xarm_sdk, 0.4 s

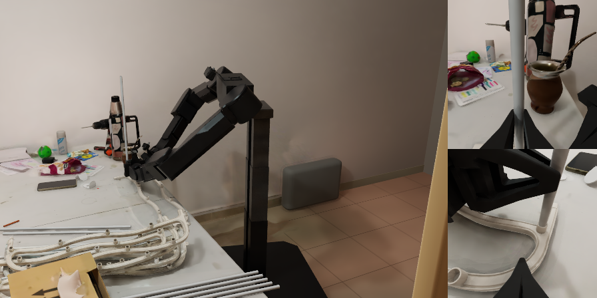R 526 -248 25, 69 57 -45, 65 -76 2, 0. L 583 -223 86, 40 -92 3, -92 -40 0, 9. Base. Camera 467 1899 910, -15 -93 -34, -99 16 0
right.set_servo_cartesian([525.8, -248.4, 24.5, 177.4, -63.4, 42.6])
right.set_gripper_position(0)
left.set_servo_cartesian([583.5, -223.2, 86.0, -2.8, -88.2, 116.1])
left.set_gripper_position(79)
base.move(0.0, 0.0, 0.0)

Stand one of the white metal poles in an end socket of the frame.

right.set_servo_cartesian([520.3, -248.4, 18.8, 178.8, -61.9, 42.1])
left.set_servo_cartesian([582.1, -220.1, 71.7, 53.7, -89.6, 60.2])
left.set_gripper_position(256)
